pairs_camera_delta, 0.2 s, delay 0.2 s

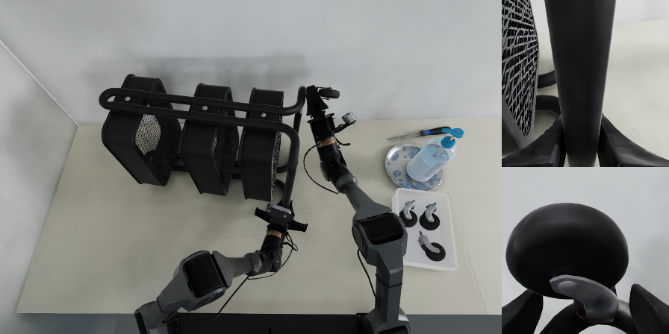R 170 -208 858, -31 -95 -8, 15 -13 98, 71. L 115 119 1002, 32 -63 71, 94 30 -16, 22. Camera 1034, -4 -45 -89

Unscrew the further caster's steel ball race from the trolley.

R: position x=+37 y=+5 z=-16 rotation rx=+0.7 ry=-0.5 rz=+3.1 grip=+9 | L: rotation rx=+0.1 ry=+0.1 rz=-0.1 grip=-22
